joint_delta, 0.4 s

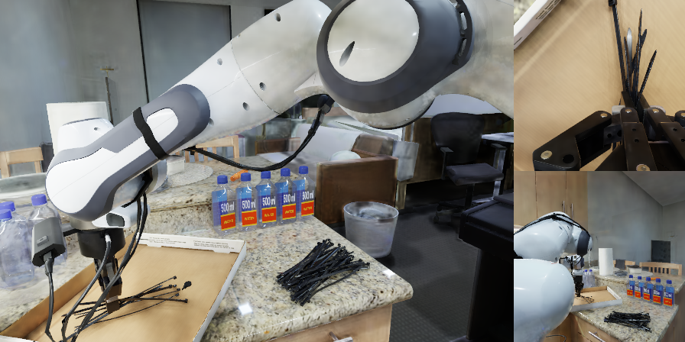R joints 26 55 16 -67 -15 121 127, 609 455 35, 0 0 -100, 99 14 0, 7. Camera 11 435 422, 87 -43 -24, -45 -89 -2

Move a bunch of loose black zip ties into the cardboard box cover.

R499505499499500506500495
